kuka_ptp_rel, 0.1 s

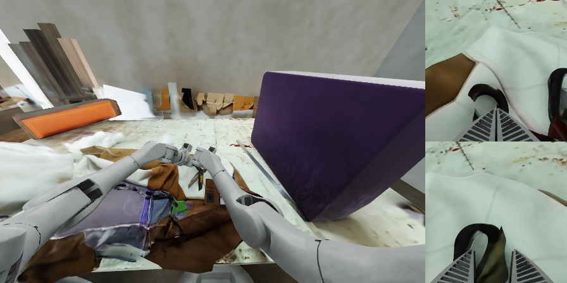R joints -23 25 -17 -61 35 -31 -63, 679 22 83, 59 -18 -79, -40 -91 -10, 42. L joints 12 44 46 -93 -71 52 20, 689 154 105, 60 -24 -76, -36 -93 0, 0. Base. Camera 56 24 712, 83 0 -55, 0 -100 0

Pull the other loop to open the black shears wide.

R: PTP_REL {A1 -0.02, A2 -0.03, A3 0.05, A4 -0.14, A5 0.02, A6 -0.02, A7 0.08}
R: GRIP(49.5)
